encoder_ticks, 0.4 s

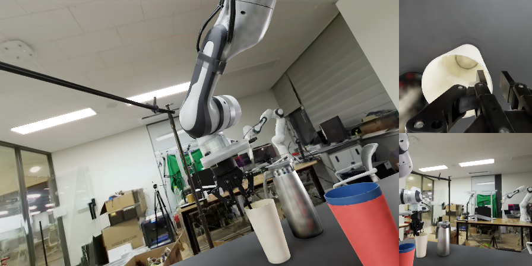R joints 21 43 10 -87 -13 124 36, 611 316 149, -3 -12 -99, 0 99 -13, 24. Camera 18 389 272, 98 -4 21, 3 -95 -32
2283,2535,2162,1056,1899,3463,2455,24

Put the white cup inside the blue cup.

2287,2549,2156,1069,1891,3478,2459,0
